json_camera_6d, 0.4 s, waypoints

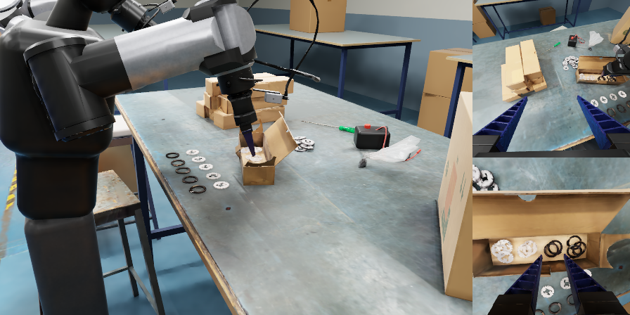R 44 -21 1068, 31 90 31, 3 32 -95, 46. L -166 -315 1258, 80 50 32, 13 38 -92, 103. Camera 439, -1 -93 -38
{"right": {"position": [0.044, -0.021, 1.068], "rotation": [0.949, -0.306, -0.072, 0.030, 0.317, -0.948], "gripper": 0.046}, "left": {"position": [-0.166, -0.315, 1.258], "rotation": [0.582, -0.778, -0.239, 0.132, 0.380, -0.916], "gripper": 0.103}}

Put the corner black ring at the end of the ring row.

{"right": {"position": [0.044, 0.014, 1.081], "rotation": [0.950, -0.305, -0.071, 0.030, 0.315, -0.949], "gripper": 0.045}, "left": {"position": [-0.166, -0.315, 1.258], "rotation": [0.582, -0.778, -0.239, 0.132, 0.380, -0.916], "gripper": 0.103}}
